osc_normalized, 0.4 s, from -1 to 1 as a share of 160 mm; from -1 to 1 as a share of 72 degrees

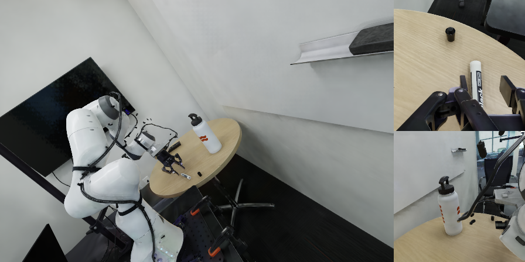R 184 421 56, 21 -68 -71, -96 -29 0, 45. Camera 261 -606 593, 13 92 -36, 77 -32 -55

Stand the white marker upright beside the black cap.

[0.007, 0.000, -0.066, 0.000, 0.000, 0.000, -0.04]
